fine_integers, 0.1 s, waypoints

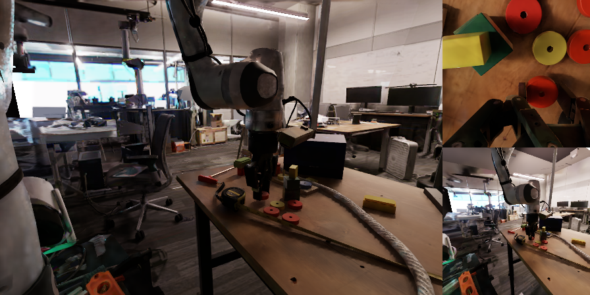R 499 50 25, 1 0 -100, -98 -20 -1, 36. Camera 65 -296 269, 64 74 -22, 76 -65 -2
49922,5002,2454,-24279,19898,-107,3576

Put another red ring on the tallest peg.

52542,8025,9454,-24287,19897,29,13
